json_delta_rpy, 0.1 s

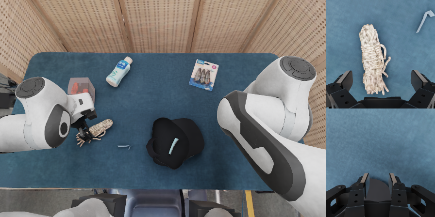R 386 -267 214, 2 0 -100, -87 -50 -2, 30. L 336 295 126, 0 -6 -100, -87 -49 4, 85. Camera 145 -16 843, 38 2 -92, 7 -100 1

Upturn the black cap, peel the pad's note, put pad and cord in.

{"right": {"position": {"x": 0.5, "y": -2.9, "z": 0.7}, "rotation": {"roll": 0.1, "pitch": 0.1, "yaw": -0.3}, "grip": 0.35}, "left": {"position": {"x": 0.2, "y": 1.0, "z": 0.2}, "rotation": {"roll": 0.4, "pitch": 0.0, "yaw": 0.3}}}
